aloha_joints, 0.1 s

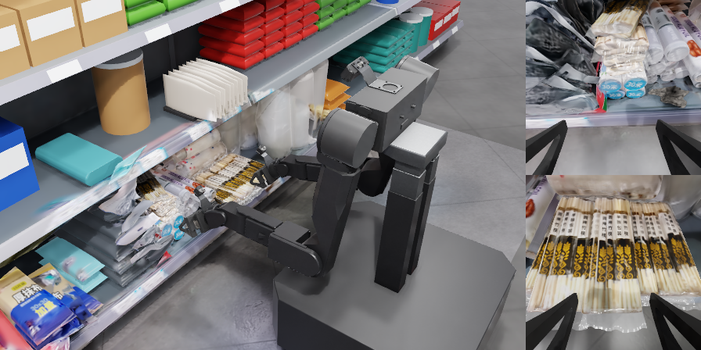R joints -12 -4 9 -70 1 -9 30, 629 -129 113, 78 1 -62, 2 -100 1, 79. L joints 5 -8 0 85 1 -1 -33, 605 266 168, 84 6 -54, 0 -99 -13, 99. Torso joints 272. Base. Camera -411 1288 1325, 48 -67 -56, -81 -58 0
[0.094, -0.144, 0.000, 1.477, 0.017, -0.018, -0.576, 0.99, -0.205, -0.063, 0.165, -1.214, 0.011, -0.162, 0.528, 0.79, 0.272, 0.000, 0.000, 0.000]

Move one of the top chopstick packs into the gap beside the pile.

[0.094, -0.144, 0.000, 1.477, 0.017, -0.018, -0.576, 0.99, -0.206, -0.063, 0.164, -1.210, 0.007, -0.162, 0.523, 0.80, 0.272, 0.000, 0.000, 0.000]
